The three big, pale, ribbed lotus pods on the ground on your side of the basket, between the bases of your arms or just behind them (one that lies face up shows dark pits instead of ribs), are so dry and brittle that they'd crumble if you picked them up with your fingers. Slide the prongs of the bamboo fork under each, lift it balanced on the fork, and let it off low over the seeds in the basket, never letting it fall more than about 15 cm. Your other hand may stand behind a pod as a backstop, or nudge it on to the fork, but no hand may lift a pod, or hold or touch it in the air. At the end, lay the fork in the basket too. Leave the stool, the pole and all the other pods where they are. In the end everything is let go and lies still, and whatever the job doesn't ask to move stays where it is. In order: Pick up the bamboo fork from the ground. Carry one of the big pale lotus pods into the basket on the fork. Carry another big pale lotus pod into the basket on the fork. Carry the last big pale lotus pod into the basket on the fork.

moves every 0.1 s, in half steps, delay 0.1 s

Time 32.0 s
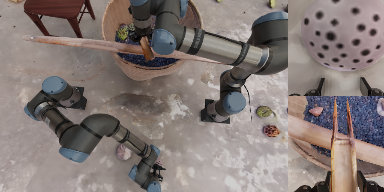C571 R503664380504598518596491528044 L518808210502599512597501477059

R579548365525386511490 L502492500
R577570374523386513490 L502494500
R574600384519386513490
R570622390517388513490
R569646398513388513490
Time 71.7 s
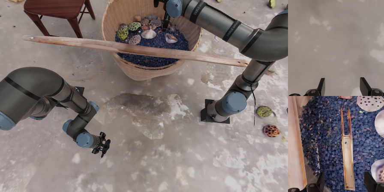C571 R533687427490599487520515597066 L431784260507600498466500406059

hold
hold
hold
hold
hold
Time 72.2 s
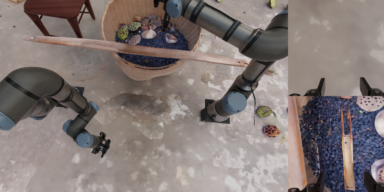C571 R533687427490599487520515597066 L431784260507600498466500406059

hold
hold
hold
hold
hold
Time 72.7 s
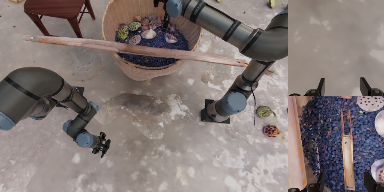C571 R533687427490599487520515597066 L431784260507600498466500406059

done
